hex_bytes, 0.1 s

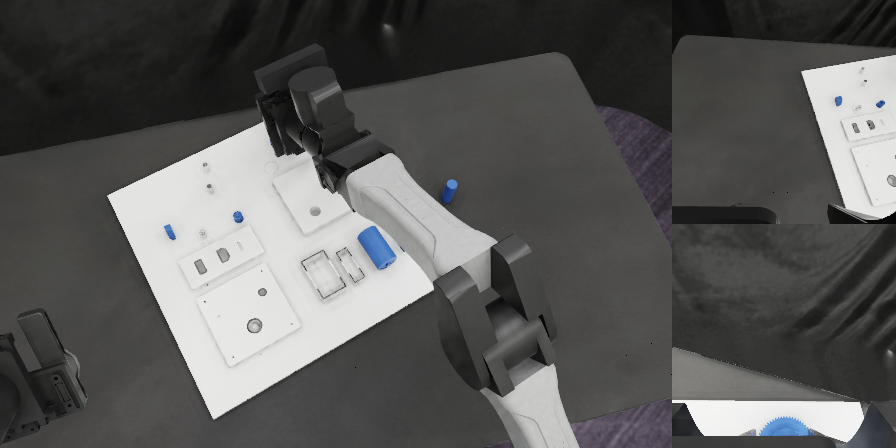R -73 726 506, -47 46 75, 85 1 52, 44. L -297 573 93, -21 70 68, 95 -1 31, 73. Camera 780, 1 91 42, 100 -1 0

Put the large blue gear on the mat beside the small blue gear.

7F77FF81780180F80264980080080080080080002D
